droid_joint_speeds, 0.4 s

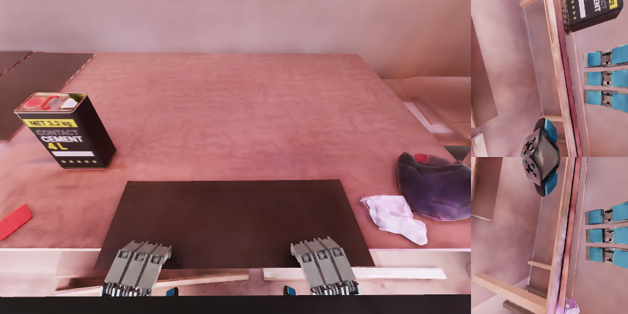R joints 97 -88 -14 55 -117 -111 -65, 284 -151 10, 70 9 -71, -67 40 -62, 70, tips -101 -54 143, -118 -138 144, -92 -157 142, -65 -174 139. L joints -85 -90 16 70 132 -106 87, 281 165 10, 71 -4 -70, 67 35 66, 66, tips -102 57 140, -113 137 142, -85 153 141, -56 164 136. Torso joints 455. Base. Head 0 47. Camera 128 1 603, 68 -1 -73, -1 -100 1

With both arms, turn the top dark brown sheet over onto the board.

[0.00, 0.00, 0.00, 0.00, 0.00, 0.00, 0.00, 0.50, 0.000, 0.000, 0.000, 0.000, 0.000, 0.000, 0.000, 0.000, 0.000, 0.000, 0.000, 0.000, 0.01, -0.05, -0.01, -0.05, 0.00, 0.01, -0.01, 0.53, 0.000, 0.000, 0.000, 0.000, 0.000, 0.000, 0.000, 0.000, 0.000, 0.000, 0.000, 0.000, 0.000, 0.000, 0.000, 0.000, 0.00, 0.00]
